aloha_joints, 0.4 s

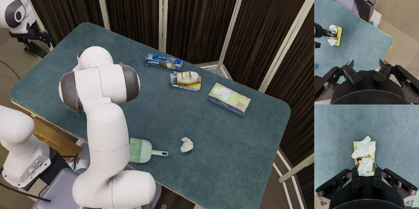R joints 31 28 15 -123 -13 149 -1, 399 156 45, 0 0 -100, 18 -98 0, 42. L joints 11 -20 15 -141 6 122 128, 386 443 282, 0 1 -100, -48 88 1, 84. Camera -131 -466 1179, 47 25 -84, 48 -88 1
[0.187, -0.349, 0.264, -2.462, 0.111, 2.122, 2.227, 0.99, 0.535, 0.483, 0.253, -2.139, -0.227, 2.597, -0.016, 0.49]

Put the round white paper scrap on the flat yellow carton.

[0.187, -0.349, 0.264, -2.462, 0.111, 2.122, 2.227, 1.00, 0.534, 0.471, 0.254, -2.152, -0.226, 2.597, -0.018, 0.03]
